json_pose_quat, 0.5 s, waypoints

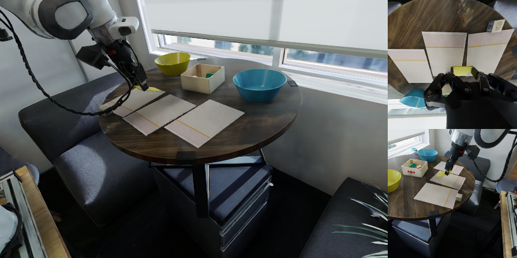R 532 35 98, 26 0 -97, 0 100 0, 59. Camera 232 -584 382, 51 62 -60, 71 -69 -11
{"arm": {"position": [0.532, 0.035, 0.098], "rotation": [0.130, 0.001, 0.991, 0.001], "gripper": 0.059}}

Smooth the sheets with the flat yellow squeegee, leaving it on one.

{"arm": {"position": [0.590, -0.015, 0.095], "rotation": [0.109, 0.001, 0.994, -0.001], "gripper": 0.019}}
